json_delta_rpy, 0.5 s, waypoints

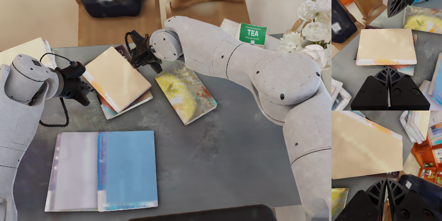R 580 81 87, 30 50 -81, 66 50 56, 0. L 474 232 87, 28 -37 -89, -79 -61 0, 0. Camera 96 25 881, 34 -3 -94, -9 -100 0

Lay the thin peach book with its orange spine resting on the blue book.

{"right": {"position": {"x": 0.4, "y": 4.7, "z": -47.7}, "rotation": {"roll": -0.1, "pitch": 0.6, "yaw": -0.6}}, "left": {"position": {"x": 2.6, "y": -2.6, "z": -46.8}, "rotation": {"roll": -0.1, "pitch": 0.0, "yaw": 0.0}}}
